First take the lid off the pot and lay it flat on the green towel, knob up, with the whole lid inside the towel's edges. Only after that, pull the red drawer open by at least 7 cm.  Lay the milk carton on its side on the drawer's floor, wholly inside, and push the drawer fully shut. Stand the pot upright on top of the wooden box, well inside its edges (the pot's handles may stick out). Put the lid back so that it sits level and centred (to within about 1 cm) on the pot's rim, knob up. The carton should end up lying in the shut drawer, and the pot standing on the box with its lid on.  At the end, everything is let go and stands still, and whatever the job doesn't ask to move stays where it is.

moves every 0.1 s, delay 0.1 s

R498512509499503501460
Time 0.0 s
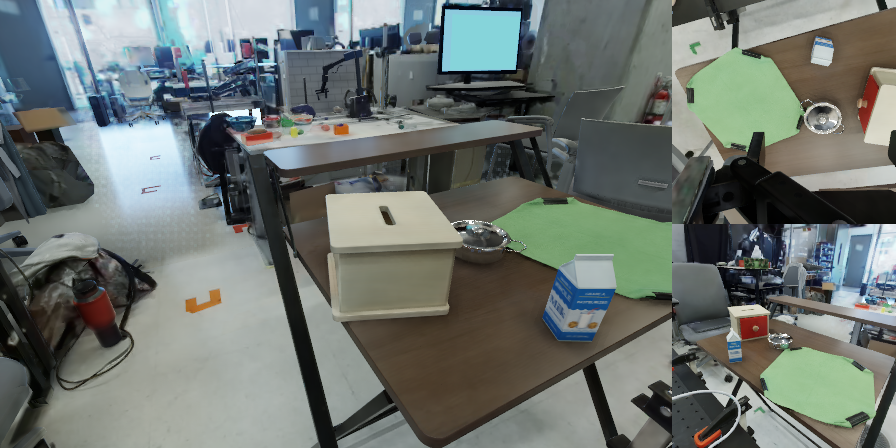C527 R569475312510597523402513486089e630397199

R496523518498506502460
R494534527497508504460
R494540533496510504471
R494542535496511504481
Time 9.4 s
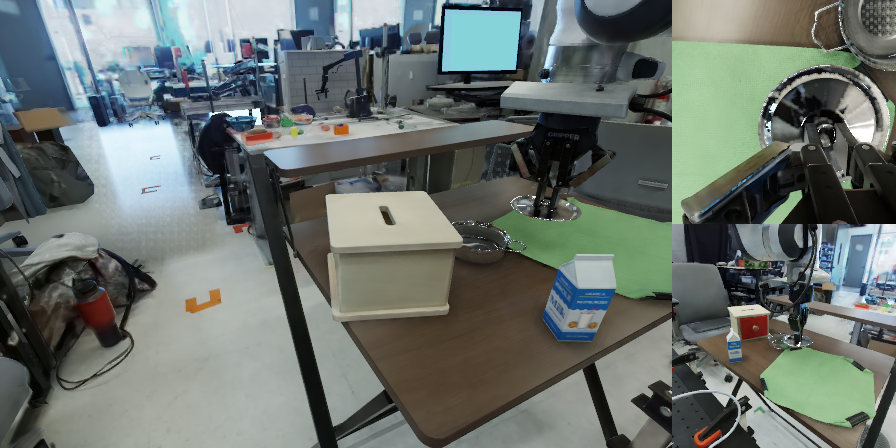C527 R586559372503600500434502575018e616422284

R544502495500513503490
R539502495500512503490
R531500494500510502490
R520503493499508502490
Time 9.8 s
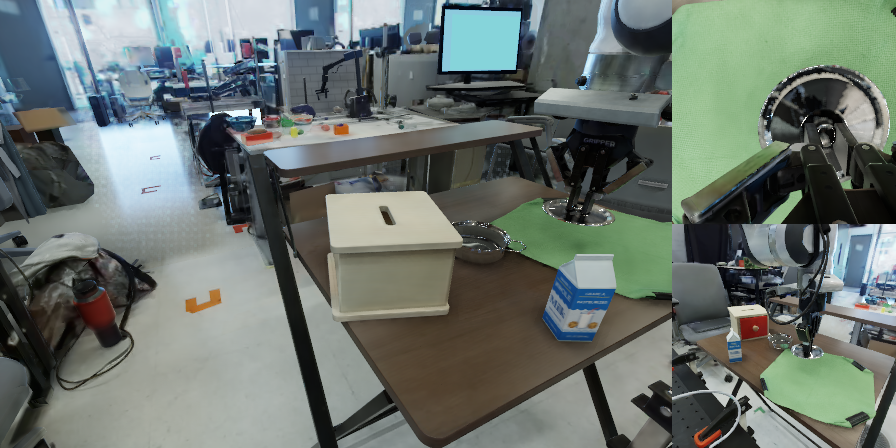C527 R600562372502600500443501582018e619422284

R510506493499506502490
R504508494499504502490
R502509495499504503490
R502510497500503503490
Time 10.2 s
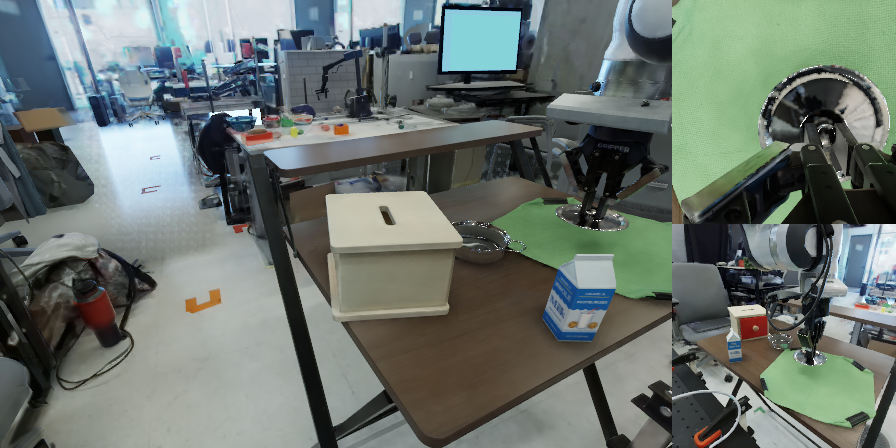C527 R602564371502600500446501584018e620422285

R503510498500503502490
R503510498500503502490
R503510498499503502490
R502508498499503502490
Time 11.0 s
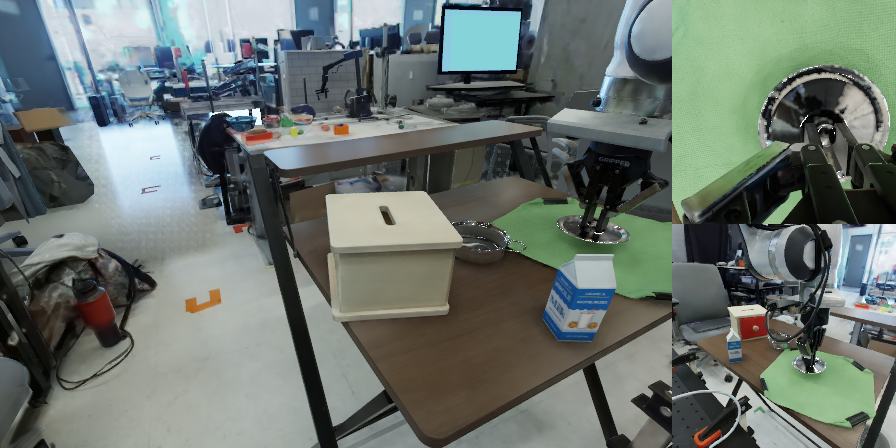C527 R604569371502600500449501586018e620424286

hold
hold
hold
hold
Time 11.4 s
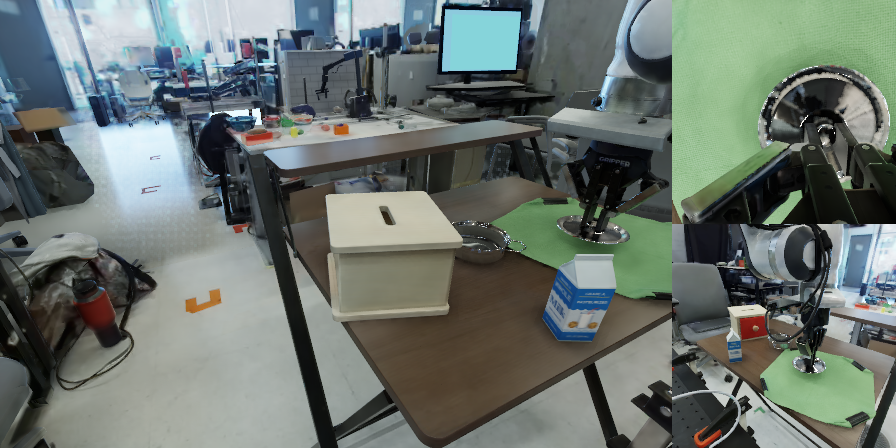C527 R604569371501600500451501587018e621424286

hold
R498500501
R498500500
R498500500
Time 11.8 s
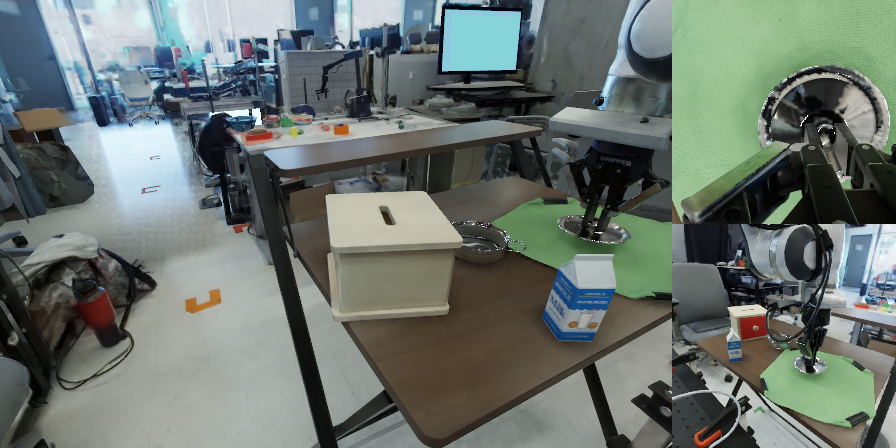C527 R604569371500600500450500586018e621424286

hold
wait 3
R500507500
R500513500
R500516500
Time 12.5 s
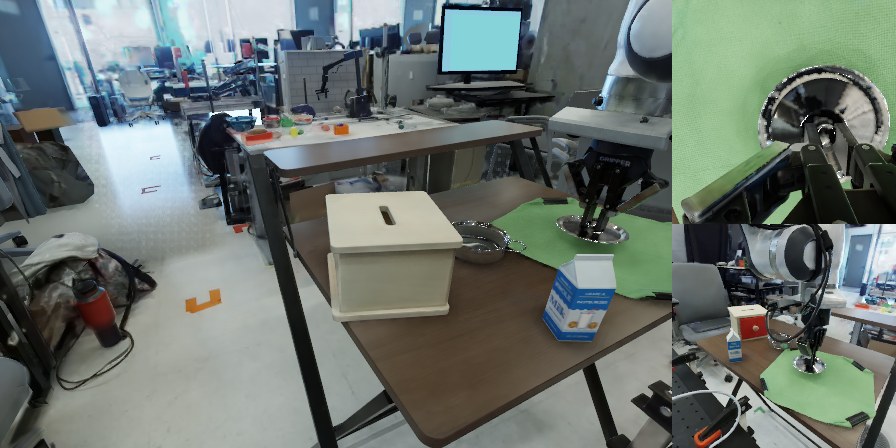C527 R604569370500600499449501586018e621425287

R500517501
R500514502
R500510503
R501506503
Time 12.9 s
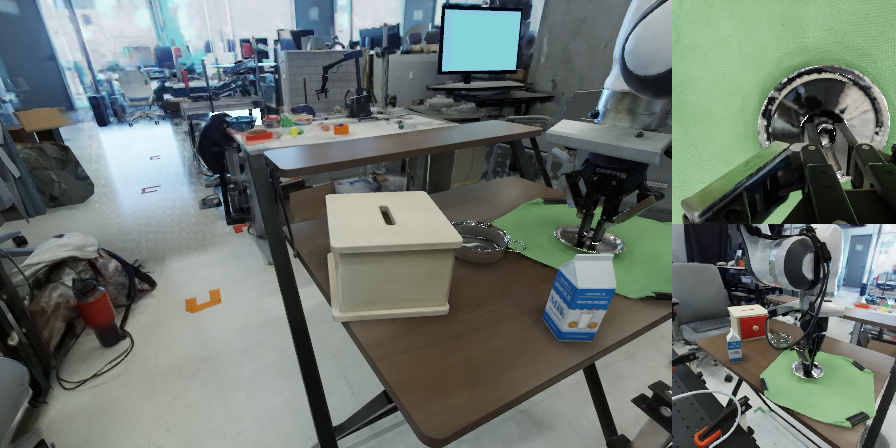C527 R603574370500600499450501586018e621427289

R501503503
R501501502
R501500502
R501500501501500500526
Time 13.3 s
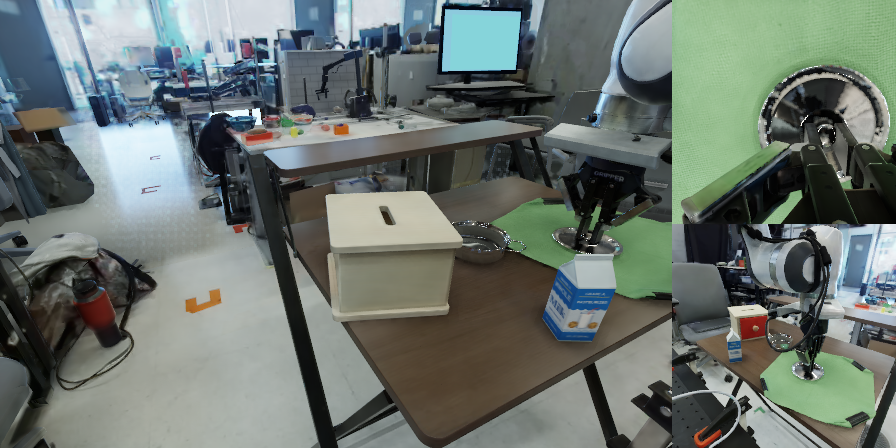C527 R603574370500600499450501586018e621428289

R501501501501500500526
R501501500501500499526
R502501499500500499517
R502501499500500499507
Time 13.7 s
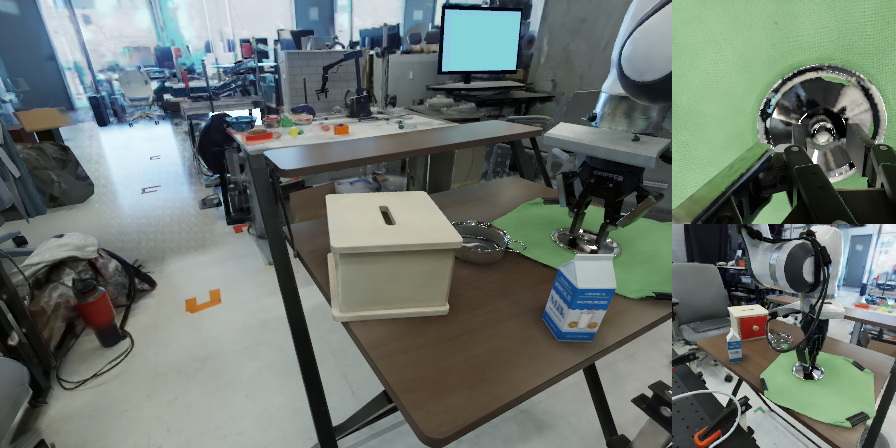C527 R603574371499600500450500586044e621428289

R502501499
hold
hold
hold
hold
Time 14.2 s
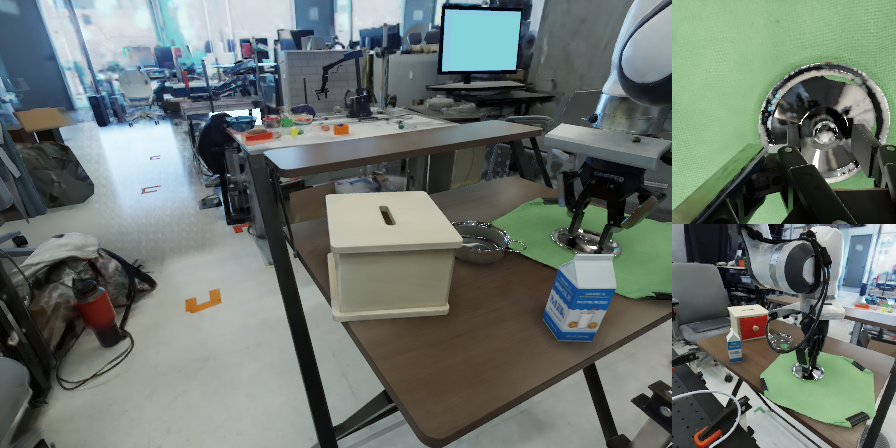C527 R604575371500600500450500586043e621428289

hold
hold
R500495499
R500490499500501500500
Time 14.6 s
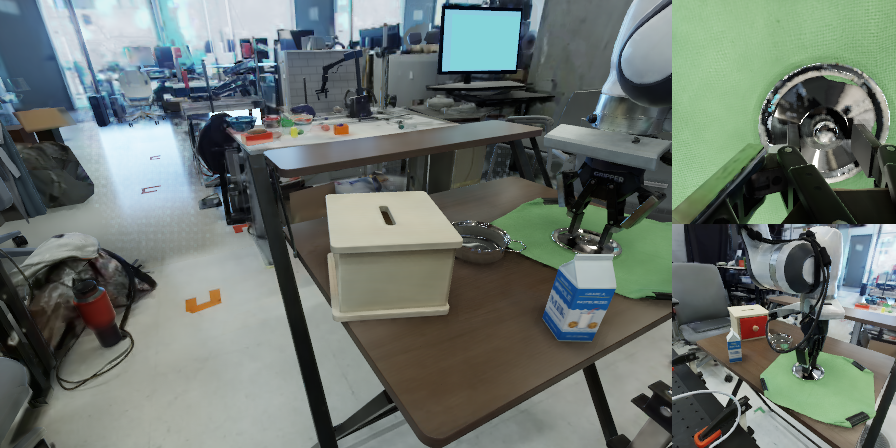C527 R604575371500600500449500586043e620428289

R501481499500502500500
R501472499500503500500
R492460496500507500494
R484452489499510500494
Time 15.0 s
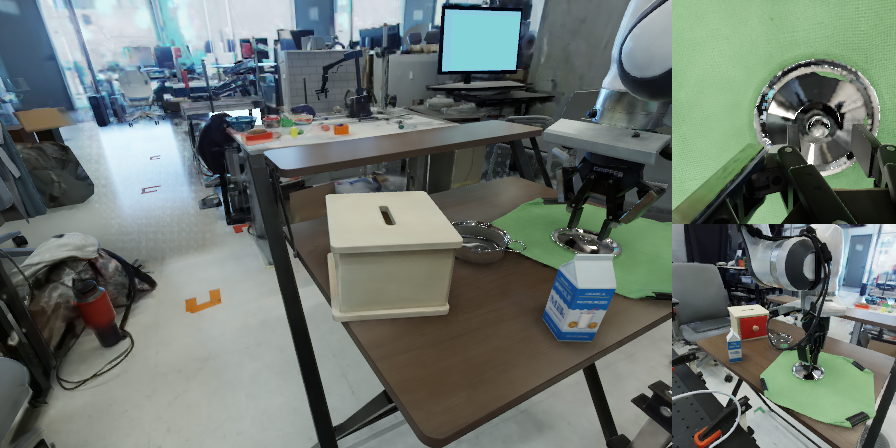C527 R603571373500600502451499587042e620426287

R471457481498513500500
R462464476497514500500
R459473473497514500500
R458479473497514500500
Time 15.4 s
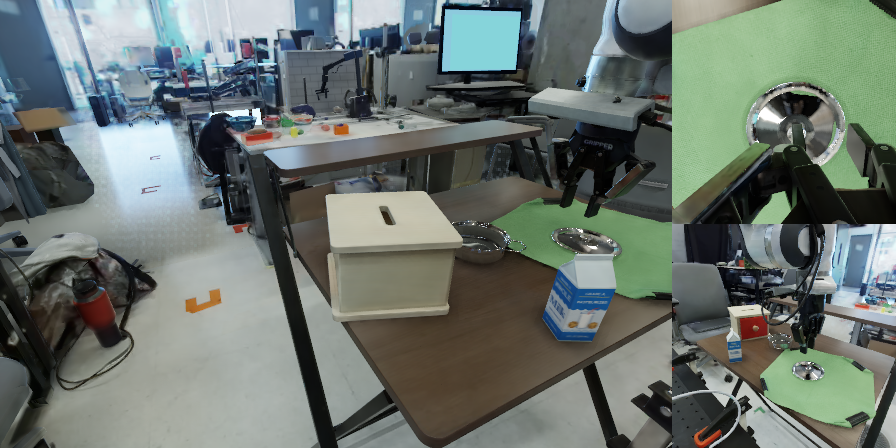C527 R593561371500600502460498592037e616421283

R459482474497515500500
R462482475497515501500
R462481476497515501500
R462480476497515500500
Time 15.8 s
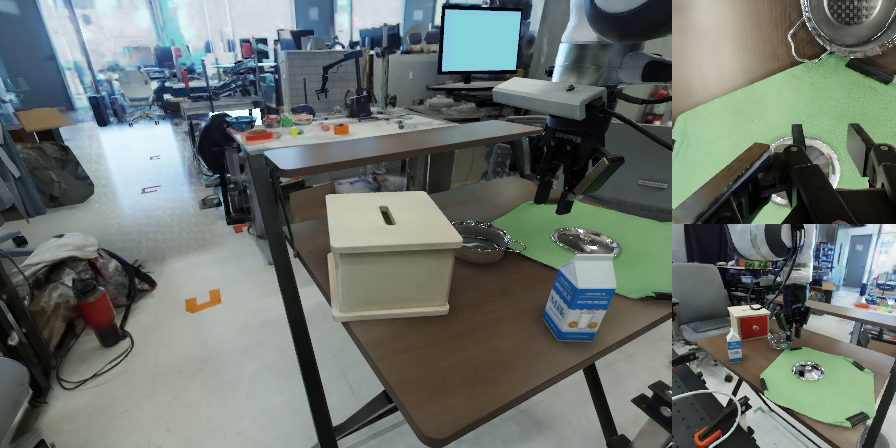C527 R579558366500600502472498596037e611419279

R462480477497515500500
R462480478497514500500
R465481480497513500500
R470483483498512500500
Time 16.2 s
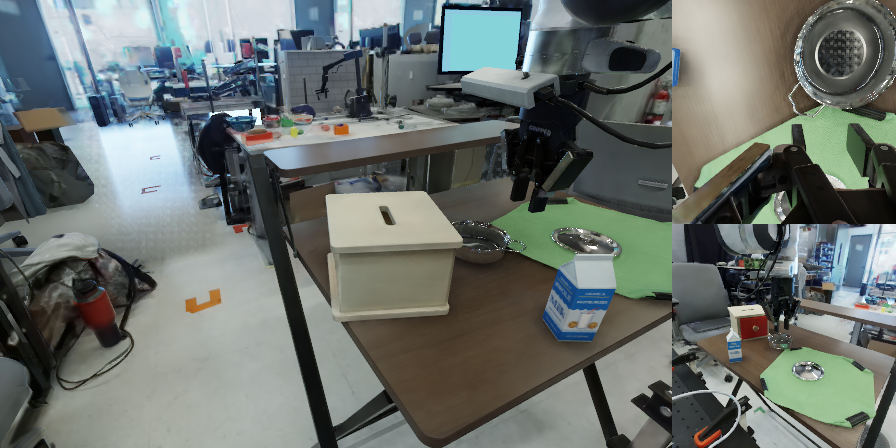C527 R566554361500600502484498599037e606417276

R475484486498511500500
R483487489497509500500
R489493492497508500500
R492498494497507501500
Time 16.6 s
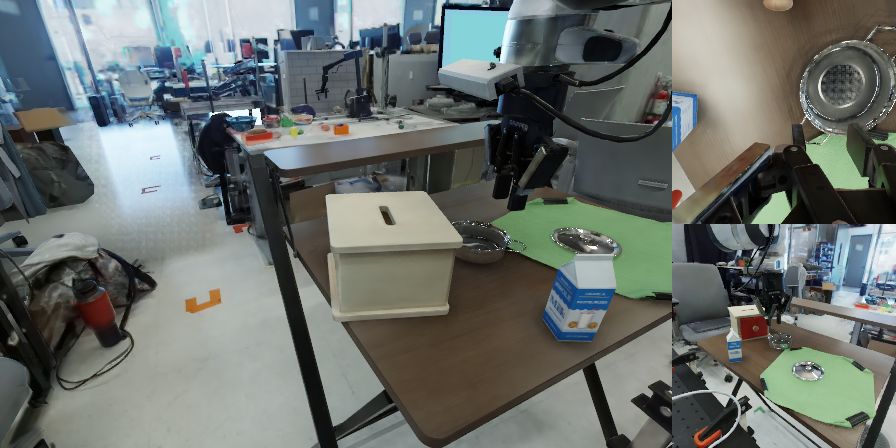C527 R559552359501600502491498600037e603416274

R494502495497506501500
R494504495497506501500
R493507495497506500500
R492508496498505500500
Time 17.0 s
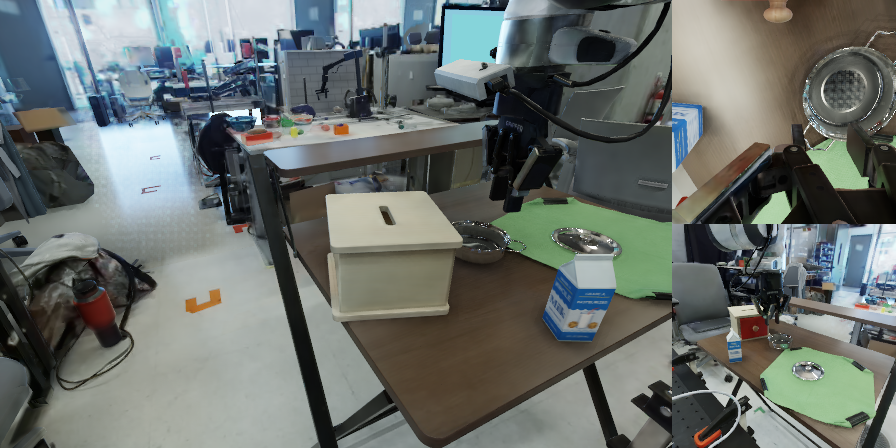C527 R558553358501600501495499600037e602417274

R491508497498505500500
R492506499498504501500
R494504501499504501500
R495502502499503501500
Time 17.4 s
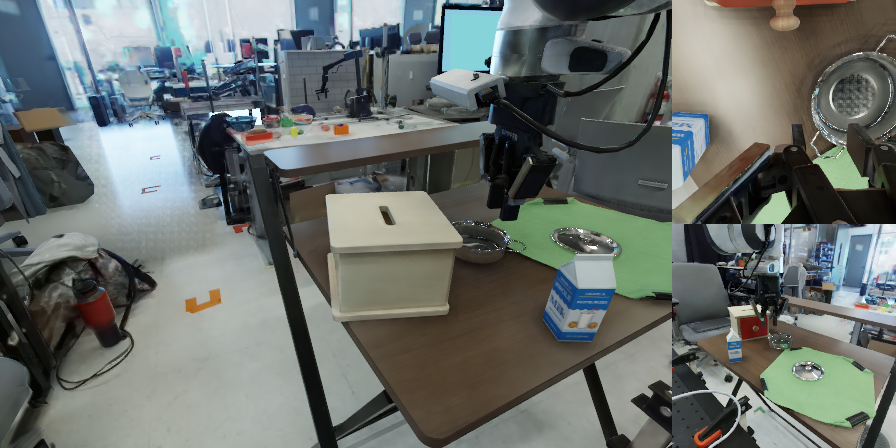C527 R557555356501600500497500600037e601417274

R496500502499503501500
R495500502499503501500
R495500502499503501500
R496500502
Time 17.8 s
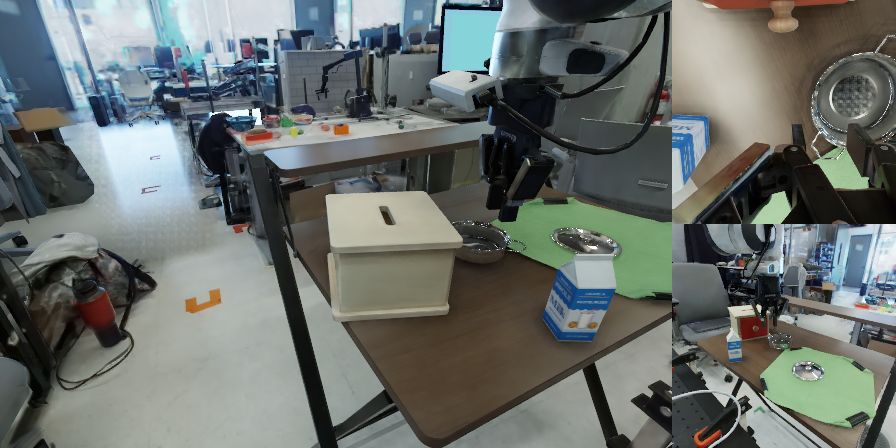C527 R556555356501600500499500600037e601418275

R498500501
hold
hold
R501500498
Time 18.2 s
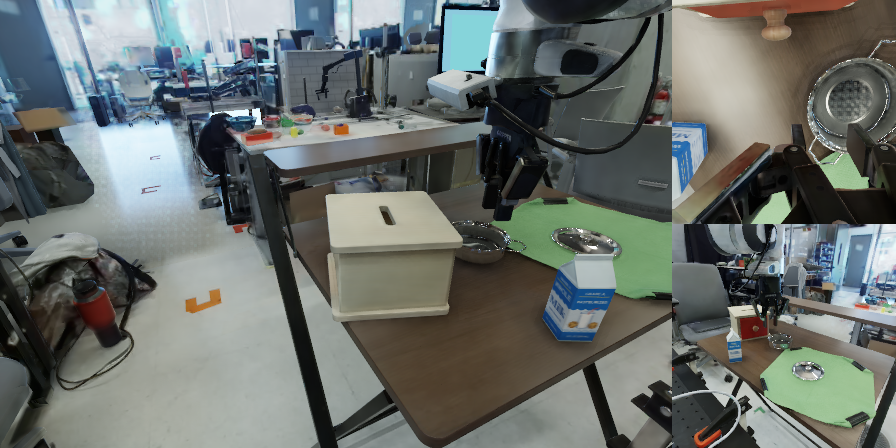C527 R555555357500600500500500600037e601418275

R501499498
hold
hold
hold
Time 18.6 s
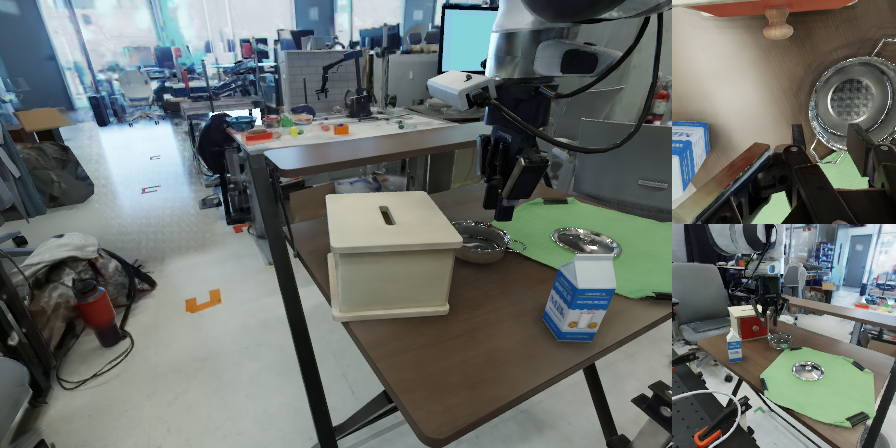C527 R556555357500600500500500600037e601419275

hold
R500510499
R500520499
R500529499
R499535501
R498534504
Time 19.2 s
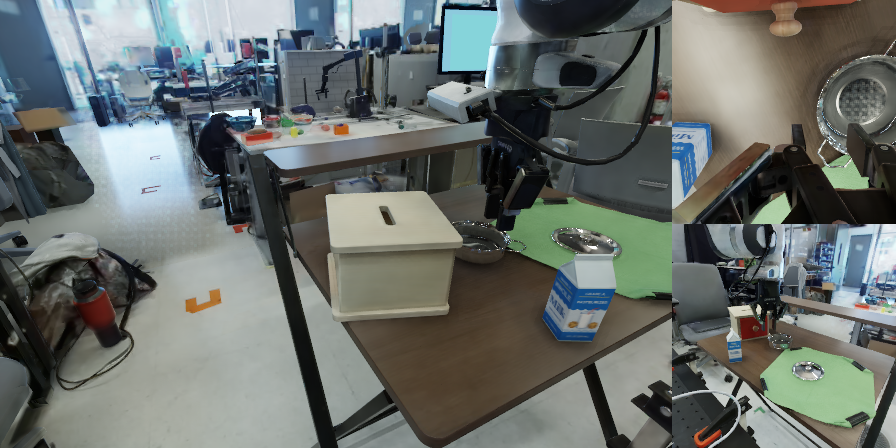C527 R556561355501600498500502600037e600421277

R497532505
R496527506
R496523506503500502500
R496519506503500502500
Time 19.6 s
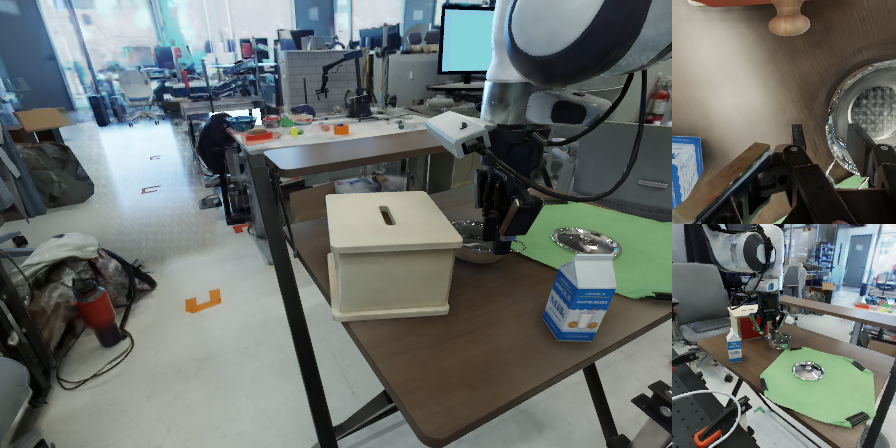C527 R556569355501600498500502600037e598425280

R497516505
R497512505
R497509505
R497506505
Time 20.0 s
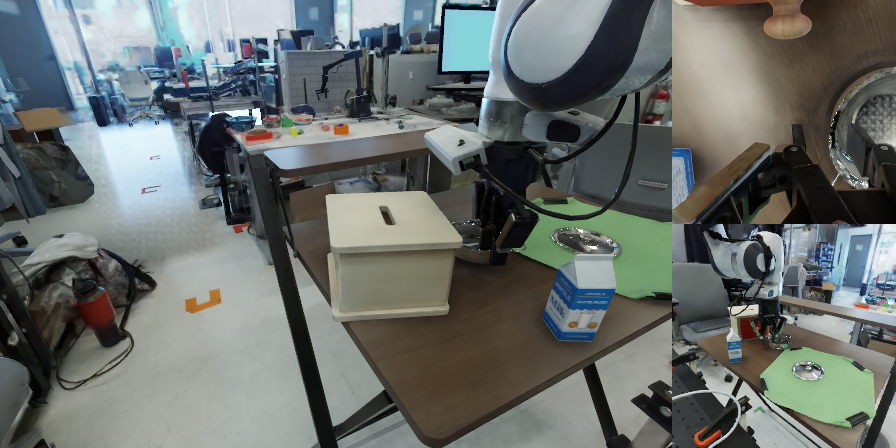C527 R556573355501600498500502600037e597428282

R497504505
R497503504
R497503504
R498502503501500501463
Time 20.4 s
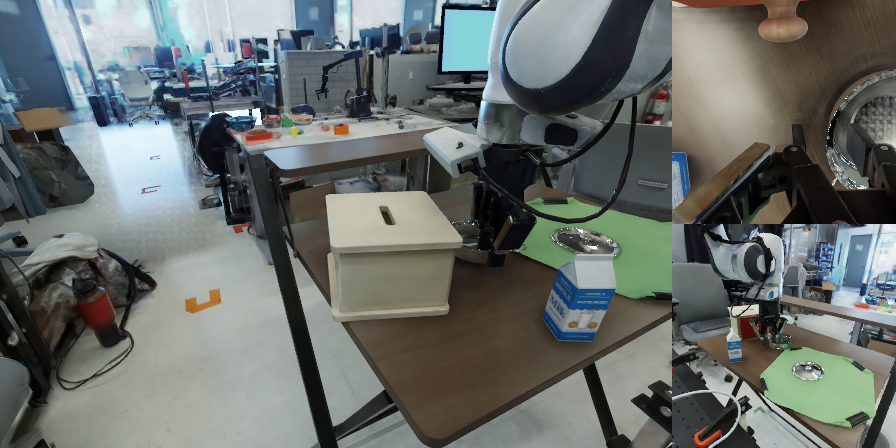C527 R556574356500600499500501600037e597428282

R499502501501500500463
R500501501500499500466
R500500500500499500477
R500500500500499500487
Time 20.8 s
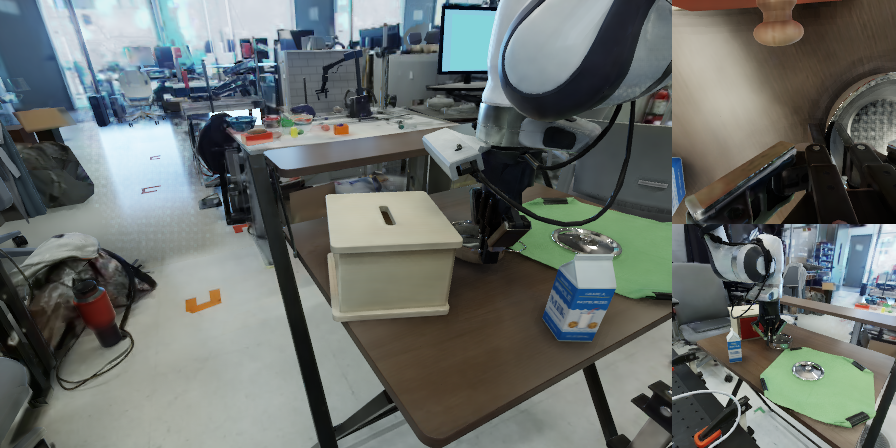C527 R555574357500600500500500600009e596429282

R501500499500499500491
R501500499500499500491
R501500499500499500491
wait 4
R501496498
R501491498
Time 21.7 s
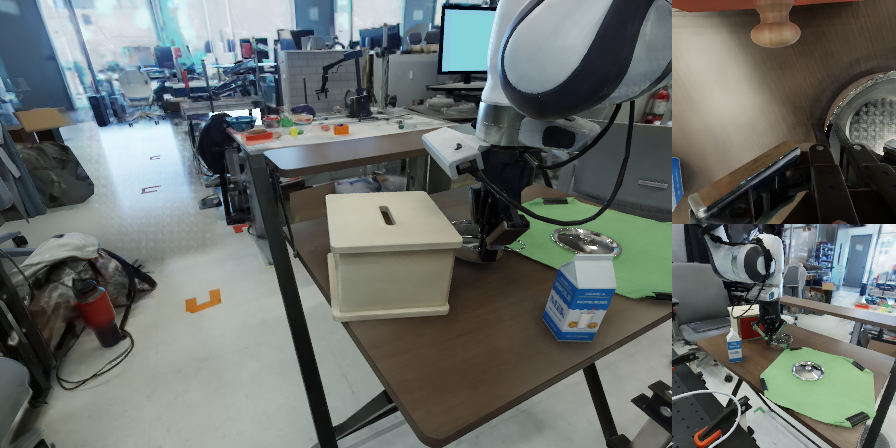C527 R555574357500600500499500600009e597429282

R501481498
R501471498
R501453498
R502438496
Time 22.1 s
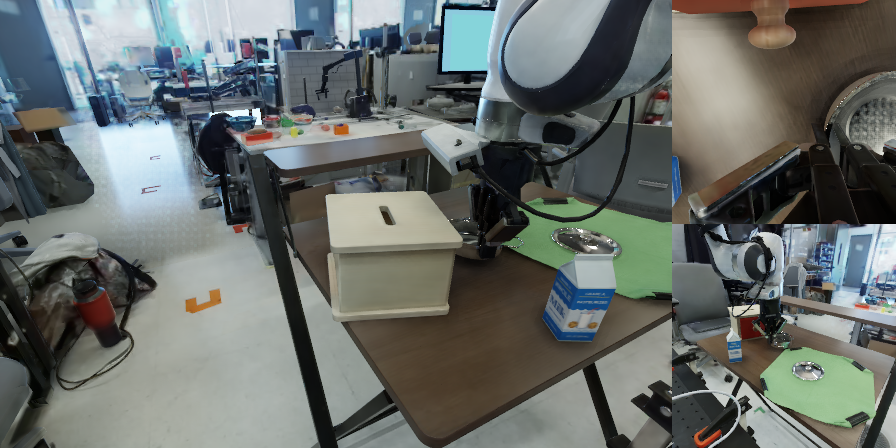C527 R555571358499600501499499600009e597426281

R501424492
R500417488
R488419480
R478425472
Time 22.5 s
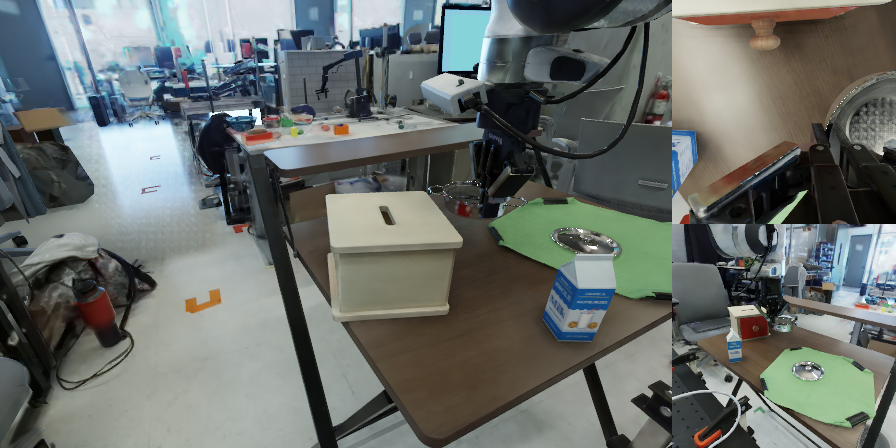C527 R553551359500600501498499600009e600418274

R469442468
R465457466498503499491
R465468467498503499491
R466473470498503499491
